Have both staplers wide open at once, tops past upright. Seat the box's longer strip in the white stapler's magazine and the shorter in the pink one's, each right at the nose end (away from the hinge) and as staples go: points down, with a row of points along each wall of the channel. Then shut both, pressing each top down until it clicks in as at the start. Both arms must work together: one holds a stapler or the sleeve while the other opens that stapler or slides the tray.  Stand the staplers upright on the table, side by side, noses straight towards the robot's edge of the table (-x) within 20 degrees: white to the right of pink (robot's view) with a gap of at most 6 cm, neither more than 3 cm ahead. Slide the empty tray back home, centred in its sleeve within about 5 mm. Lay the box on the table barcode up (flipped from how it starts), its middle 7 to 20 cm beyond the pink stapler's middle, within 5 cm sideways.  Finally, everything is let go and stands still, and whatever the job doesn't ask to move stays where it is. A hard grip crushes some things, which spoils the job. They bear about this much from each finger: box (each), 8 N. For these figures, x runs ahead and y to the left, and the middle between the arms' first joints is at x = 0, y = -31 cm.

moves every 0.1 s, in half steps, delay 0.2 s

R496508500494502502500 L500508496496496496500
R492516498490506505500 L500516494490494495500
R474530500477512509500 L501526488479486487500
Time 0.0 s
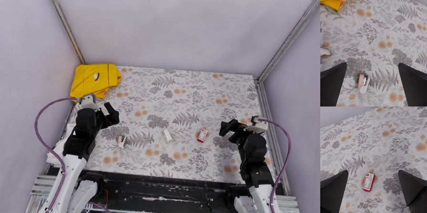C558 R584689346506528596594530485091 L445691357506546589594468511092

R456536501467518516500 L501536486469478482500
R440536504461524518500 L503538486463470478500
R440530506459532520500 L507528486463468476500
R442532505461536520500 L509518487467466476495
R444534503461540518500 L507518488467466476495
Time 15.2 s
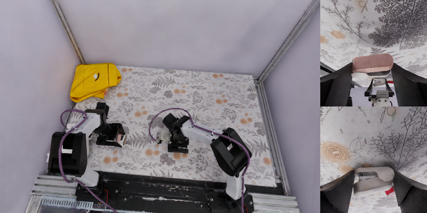C558 R537745338501600500507500600076 L455737342523597496515501599065

L535482514544536495500
L535476520550538495500
L537474524554540493500
L539476524554540493500
R502490496 L543476523554542493500
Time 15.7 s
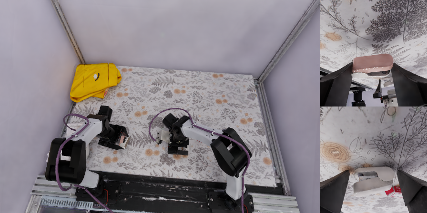C558 R537745338501600500507500600087 L459737340524597506531487594065

R506480494 L546474527556542491500
R506454494 L550472529555542489500
R506430494 L552472529555542489500
R504410496 L558470531557544489500
R498398502 L562468530557544489500
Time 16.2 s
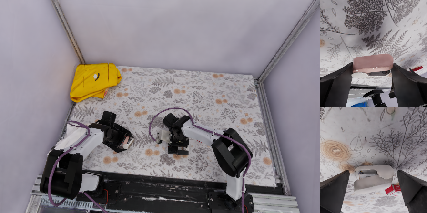C558 R537743338500600500507500600087 L465737339529593522551465579065

R496420504500506500494 L564466530559544486500
R502448500498512498494 L564464532559544486500
R510472491496528496480 L566462532561544486500
R512478491496542496484 L568458534561544486500
R508476498498554498472 L570456532563544484500
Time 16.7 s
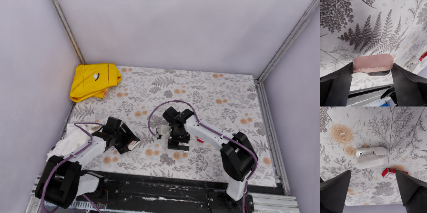C558 R536730339499600502508498600080 L472738339538586535566448555065

R506474504498560500483 L570454532563544484500
R506478506498562500480 L570452532563544482500
R512482505498566498492 L572450532563544482500
R512484505498566498494 L572450530563544482500
R512486503498566498500 L572454526563546482500
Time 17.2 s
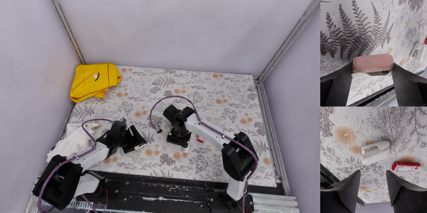C558 R536727338499600501533499594045 L481738339550575543574437523065

R510486505498566498500 L572454524563546484500
R512488507498568498500 L574452524563546482500
R512486507498568498500 L575448522565546482500
R512486507498568498500 L573450520563546482500
R510484507498566498500 L573450516563546482500
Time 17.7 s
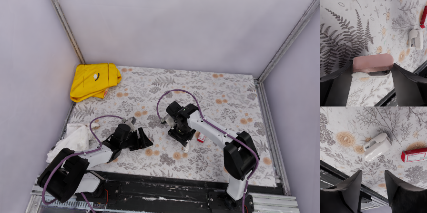C558 R537725338499600501563500578042 L490738340564562546573432489065

R511480509498566498500 L571450514563548480500
R511480509498566500500 L571452510563548480500
R511480509498568500500 L569452508563548480500
R510482507498568498500 L568454504563548482500
R508478508500568498500 L568454502563548482500
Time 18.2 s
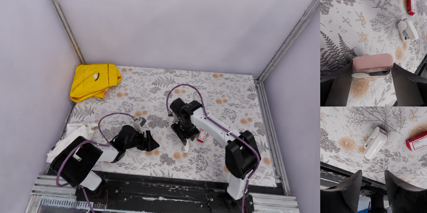C558 R539724338500600500585500552042 L499738340577547542563436456065

R506478508500566500500 L568456502563548482500
R507478510502566500500 L568456504561548482500
R509476512502566500500 L566456506561548482500
R511474509502566500500 L564456504561548482500
R511476509502552500500 L560458502561548482500
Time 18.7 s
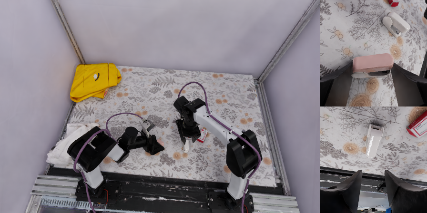C558 R539723338500600498598500520042 L508738339588535532546449427065

R508478508502536500500 L558458503561548482500
R506482506502522500500 L554458501561550480500
R506484506502514498500 L552458501563550480500
R508486506502510498500 L552456501563550480500
R508486506502510498500 L552454503563550480500
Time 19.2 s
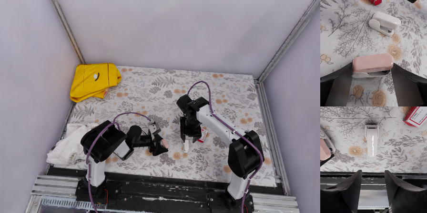C558 R540722338500600498600500498042 L515739339596526514522470407064

R506486508502508500500 L546464505555542481500
R504488508504506500500 L540474504547536481500
R502490506 L532486502537528484500
R502496502 L526480500529520484500
L524476505523514487500
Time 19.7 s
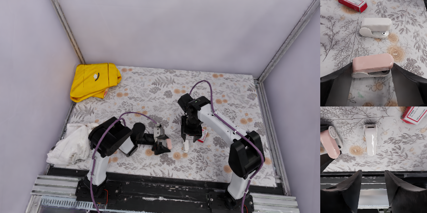C558 R540720339500600499600500494042 L519740339598521500503488401064

R502504502 L520480503517510487500
R502504502 L518488503515510489500
L518494505515508489500
L516500505512506491500
L512500505510506493500
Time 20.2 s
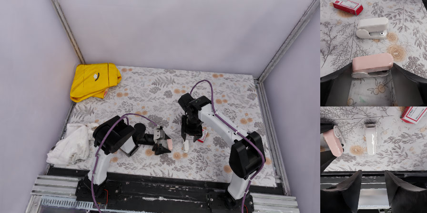C558 R540719339500600499600500494042 L521741339598517496497496400064

L510500503508504496500
L510500503
L508500504
L508500504
L508500504
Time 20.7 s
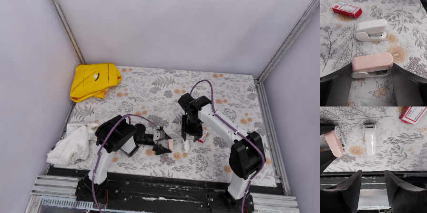C558 R541719339500600500600500494042 L521741339599515495495499400064

L508500504
L506500504
L504500502
hold
hold
L502502500500500502524
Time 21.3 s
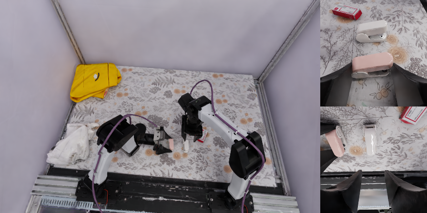C558 R541719339500600500600500494042 L522741339599514494494500400064

L502502500500500502524
L500498500498500500519
L500490504
L500492502
L500492502
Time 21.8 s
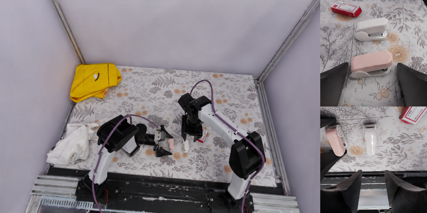C558 R541719339500600500600500494042 L522742339599516494494500400087

L500492502
L500492502
L500492502
L502492500
L502492500
L502492500
L502492500
L498488500
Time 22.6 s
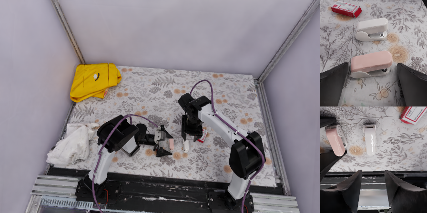C558 R541719339500600500600500494042 L522742339599516494494499400087

L496484498
L486468499
L480452497
L472434500
L466430498
L472454496496494504495
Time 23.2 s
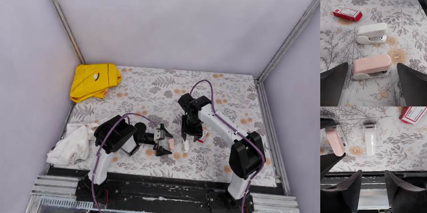C558 R541719339500600500600500494042 L522737339599514494494501400087

L480480495494488506495
L485502489491474511483
L487510491489460511486
L489502489488448509477
L493490490492442506486
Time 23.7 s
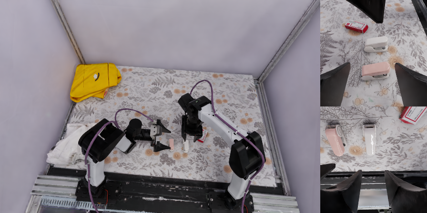C558 R541719339500600499600500494042 L519727340599513500500502400075

L490492497494436506487
L486496503494432506500
L482506505494430506500
L478514505494428506500
R476512501 L476520505494426506500
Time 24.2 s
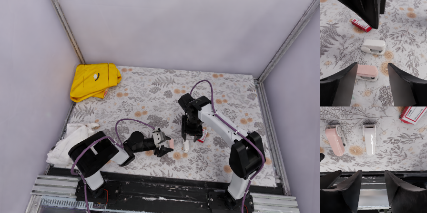C558 R541719339500600499600500494042 L520724334595516525526499403054

R454522505 L472518504494426506500
R430532508 L468516506496426506500
R407532514 L464514508496426506500
R417516519508504508500 L463512514498438506500
R417514521511506509500 L465512514500438506500
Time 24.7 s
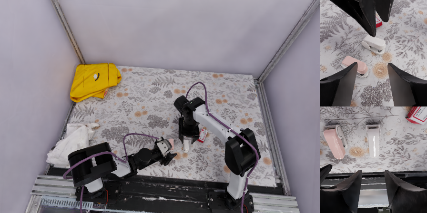C558 R535726338504600495600496496042 L522727329580521556557498418054

R417518519510508507500 L473506512500436502500
R429512518508508508500 L481502511502446500500
R445506513506506508500 L480516503500446504500
R471494512506506506500 L470534508500440508500
R481484515506508508500 L468548504499434510500
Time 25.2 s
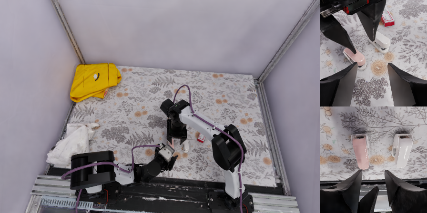C558 R524731339503600497600497497042 L522727326565522573575497434054

R483482515506506508500 L468554496501432510500
R483482515506506508500 L462544504501446510500
R485484511506504506500 L458540506503444512500
R490488507504504504500 L458534506505446514500
R494492502 L468528504505452514500
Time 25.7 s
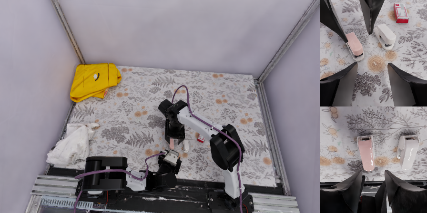C558 R522731340501600498600498495042 L523733324542525587591496458054

R496494500 L466530506507464516500
R498494500 L453530517509474517500
R498496500 L455526523511480517500
R498496500 L467520524511484513500
R498496500 L477514523511486511500
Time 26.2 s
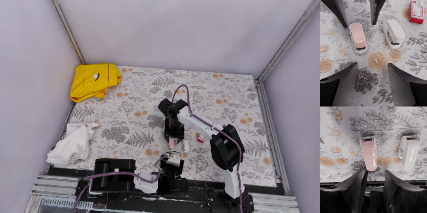C558 R522730340501600499600499493042 L523738324524528593597495476054

R500496500 L479508525511486509500
L479504523511488509500
L477500517513488511500
L477498515513490511500
L479498513513490511500
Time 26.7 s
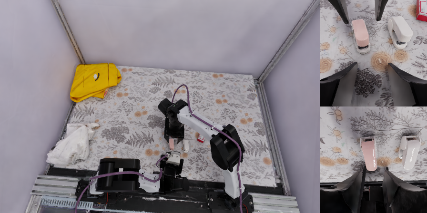C558 R521730341501600499600499493042 L523741325521529593598496479054

L477498513511492511500
L479498511511492511500
L483498509506494508500
L488498507504496506500
L494498504
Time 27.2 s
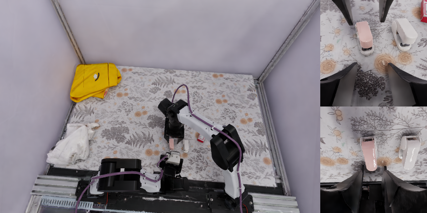C558 R521730341500600499600500493042 L521741327518526595598500482054

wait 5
L504500498
hold
hold
hold
hold
R496512504502494500500 L496506502500496500500
R492524508504490500500 L492508508500492500500
R492548502512482499500 L493510522498482500500
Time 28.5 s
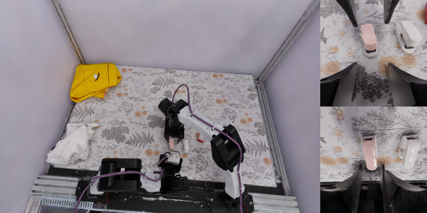C558 R521730341500600500600500493042 L520740327516525596599502483054

R496570496516474499500 L492512535500470498500
R502564492514478495500 L493510543500468498500
R498534504514484497500 L489510543502468500500
R493506520514492501500 L478510539502474504500
R497500520512496501500 L478506537502480506500
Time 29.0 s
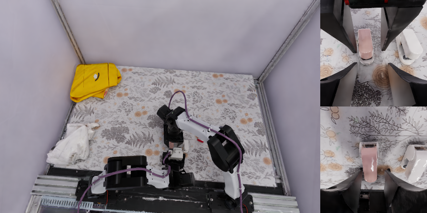C558 R521739338500600503600500504042 L522741333504527596600499497054

R503500512508498500500 L479502525502486506500
R506500508 L481502513502492504500
R506502504 L488502505504496504500
R506502502 L490502501
R504504500 L492502500
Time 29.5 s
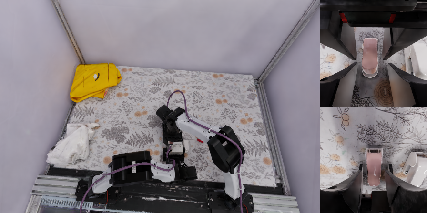C558 R520738341498600508600501506042 L521742338495527596600500505054

R502502498 L492500500
L494500500
L494500500
R500500498498500500474 L496500500500500502461
R500500498498502500474 L498502500500500500461
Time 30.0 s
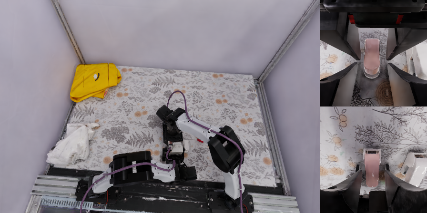C558 R520739341499600508600500506042 L520742338494526596600501506054

R500500500498500500481 L498502500500500500472
R502500498498500498494 L498502498500500502489
R502500498498500498494 L498502500500500502489
R502500498498500498495 L498502500500500502489
R504498496494500498505
R504496494490500499500
R506490494478500497500
R506486494466500498500
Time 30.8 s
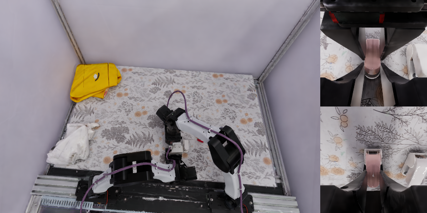C558 R520738341499600509600501506022 L520742338494525597600500506027

R504488500454500497500 L500508496
R502494506448500495500 L502514494492502500490
R502498504460500496500 L502514494490502501490
R504500498474502498500 L502514494490502501490
R508500494486502499500 L504512494492504500490
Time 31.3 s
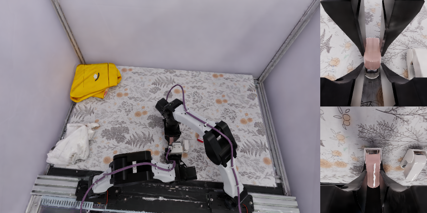C558 R519735342500600490600500507022 L519740339493521597600500508027

R506496496492504500500 L504506494
R506496498492504500500 L504506494
R506496498492504500514 L502504494
R506498498494504500512 L502504496
R504500498494502500509
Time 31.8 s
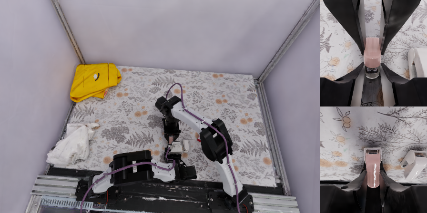C558 R519735343501599485600500507023 L520742339493525597600500507027

R500510494
R496512494
R496512498
R494516504506498500500
R493516510512500499500
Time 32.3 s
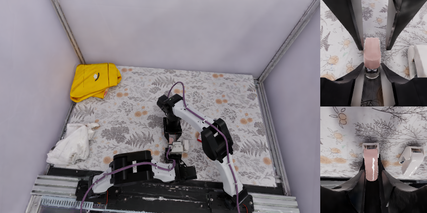C558 R520734342501598482600500506033 L520742339494525597600502506027

R491518511526500500500
R492520508538500502500
R494512502542500502500
R488488509548500505500
R491480511545502507500
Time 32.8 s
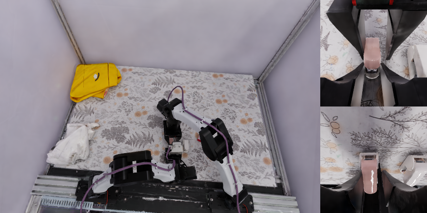C558 R521740341502599486600499506033 L520742338494525597600501506027

R492486506540502506500
R492490506534504506500
R492490506526502502500
R492490506518502503500
R492490506512502501500
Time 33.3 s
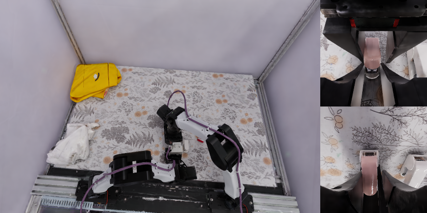C558 R521740341500600505600500507033 L520742338494525597600501506027

R494490502510502501500
R496490502510502501500
R496490502510502501500
R496488500506502502500
R496490502
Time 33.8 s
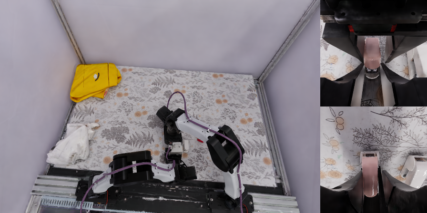C558 R521740341500600509600499506033 L520742338494525597600501506027

R498494504
R500496506
R500496506
R500496506
R500496504
R500496504
R500498504
R500496504
R500498504
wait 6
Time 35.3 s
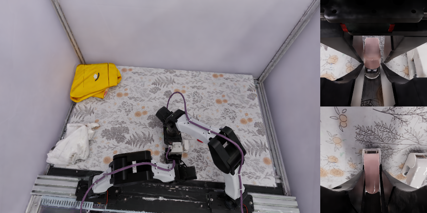C558 R520739341499599511600500506033 L520742338494525597600501506027

hold
R500500500500498500495
R500500500500498500495
R500500500500498500495
R500500500500500500495
R500500500500500500495
R500500500500500500495
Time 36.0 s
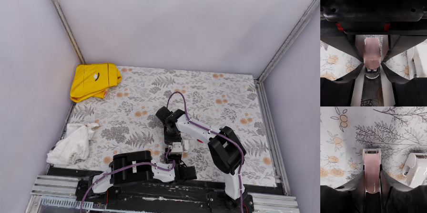C558 R520739341499599511600500506028 L520742338494525597600501506027

R500500500500500500495
R502500500500500500495
R502500500500500498495
R502500500500500498495
R502500500500500498495
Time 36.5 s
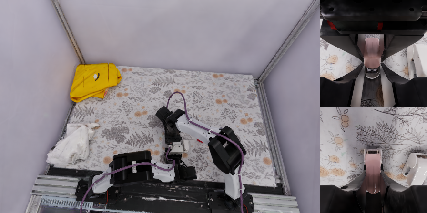C558 R520739341499599511600501506022 L520742338494525597600501506027

R504498496496500498508
R506496492490500499500
R506492492476500499500
R506490492462498498500
R506492494456498497500
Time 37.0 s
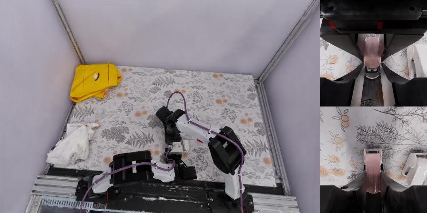C558 R520738341499599510600501506022 L520742338494525597600501506027

R505502490452498495500
R507500490460498494500
R506494498470498496500
R504488506480500499500
R503486516486500499500
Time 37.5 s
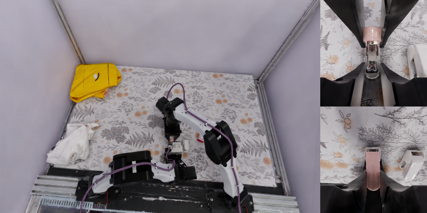C558 R519734344500600493600500506022 L520742338494525597600501506027

R503492522488500501500
R503500524488500499500
R503512522488500497500 L502504498
R503518524490500499500 L502504498
R504518526492500498500 L502504498
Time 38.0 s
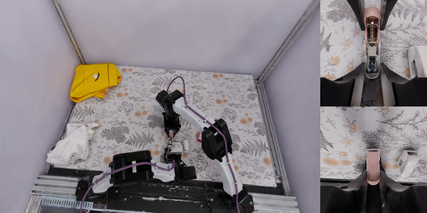C558 R519730349500599490600501506022 L519741339493524597600501507027

R503522524494500500500
R503524522
R503526520
R501528522
R501530522
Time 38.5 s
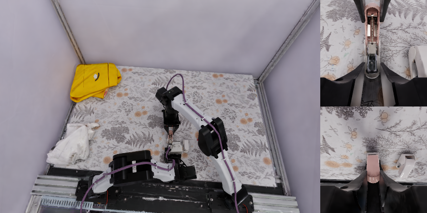C558 R518731353500599488600500507022 L519742339493525597600501507027

R503528518
R505526514
R505526512
R503526512
R503526512
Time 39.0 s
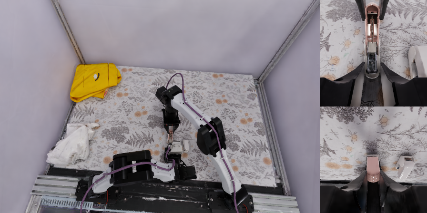C558 R518731354501599487600500507022 L519742339493525597600501507027

R503524510
R504522504
R502518502
R502514500
R502512500
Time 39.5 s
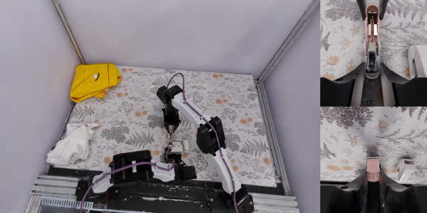C558 R519732355499599486600501506022 L520742339494525597600501506027

R502512500
R502510500
R502510498
R502508496
R502506496
R502506496
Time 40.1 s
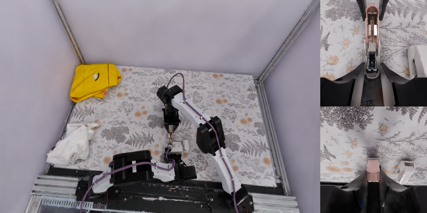C558 R519733356499599486600502506022 L520742339494525597600501506027

R502506496
R502506496
R502504496
R502504496
R502504496
R502504496
R502504496
R502504496
R502504496498500498520 L498500500500500500527
R502504496498500498520 L498500500500500500527
R500500496498500500516 L500500500500500500523
R494478494
R488466497502502508500 L502500504
R488466497502502508500 L502500504
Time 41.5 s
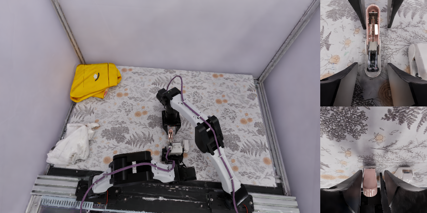C558 R520739356504599485600497507041 L519742338494524597600502506052

R490466497502502508500
R492456502506502508500 L498498496
R492448506512502507500 L495496488
R493428510522502507500 L494490470
R495416512530502504500 L493484456
R504434504526504502500 L506476436
R512462495520506499500 L520468425
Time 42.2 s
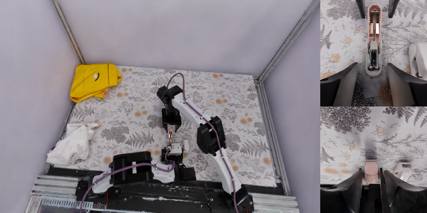C558 R520732356500599490600501507041 L519742337494525597600500506052

R527490480512510497500 L547470443504508500500
R539506474508514498500 L562472470508516502500
R545506473510516497500 L570476492512522501500
R551498475512518501500 L579480511512524499500
R553496481516518503500 L579484517514526495500
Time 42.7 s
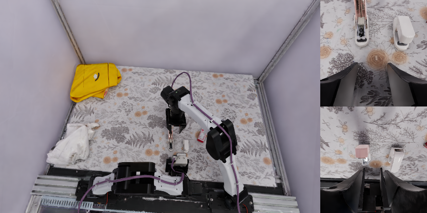C558 R525725350501600495600499504041 L526742323500530595600502499052

R551502485514518501500 L565486522514524497500
R539514490510514501500 L547484519512516497500
R526524496508510500500 L531484514506510498500
R520534497504508500500 L519486511504504498500
R518532497504506500500 L507486510
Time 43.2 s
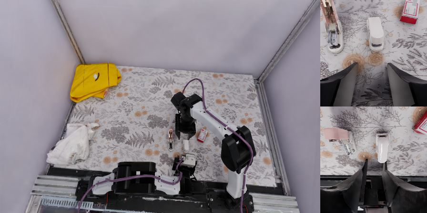C558 R534723342500600498600500498041 L537742325514527595599501485052

R514524501504506500500 L503486510506498498500
R512516501506506502500 L499486510506496498500
R508514504506506502500 L499486510506496498500
R510516499504506502500 L496486508506496498500
R510518499 L498488508506496498500
